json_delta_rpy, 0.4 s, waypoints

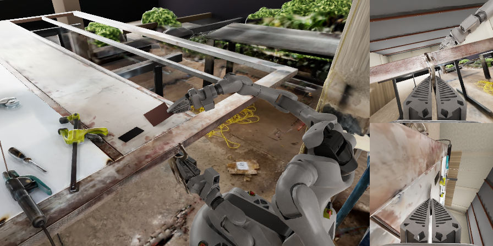R 625 139 41, 49 81 -33, 6 35 93, 2. L 444 252 -90, 98 -17 14, -13 -96 -26, 11. Camera -136 821 641, 58 -60 -55, -72 -70 0

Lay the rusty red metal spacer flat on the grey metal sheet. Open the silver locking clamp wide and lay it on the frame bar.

{"right": {"position": {"x": -0.7, "y": 0.3, "z": -1.4}, "rotation": {"roll": -1.1, "pitch": 0.3, "yaw": 0.1}, "grip": 0.30}, "left": {"position": {"x": 0.7, "y": -0.7, "z": -2.1}, "rotation": {"roll": 0.0, "pitch": 0.1, "yaw": 0.0}, "grip": 0.00}}
